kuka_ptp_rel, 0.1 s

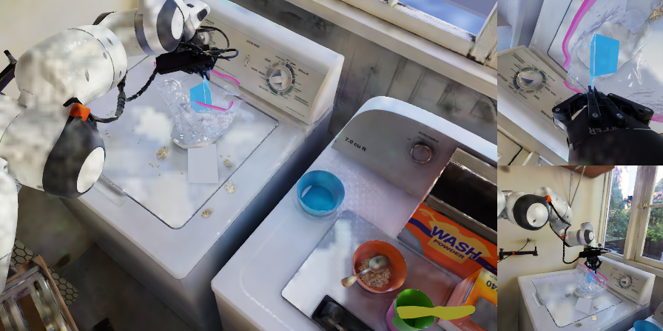R joints 23 43 14 -74 -27 126 -9, 693 392 126, 29 -7 -95, -78 56 -28, 5. Camera 293 -334 934, 33 43 -84, 80 -60 0

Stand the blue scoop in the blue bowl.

PTP_REL {A1 -0.38, A2 -2.48, A3 0.27, A4 -1.57, A5 -0.55, A6 1.14, A7 -1.55}
GRIP(0.0)
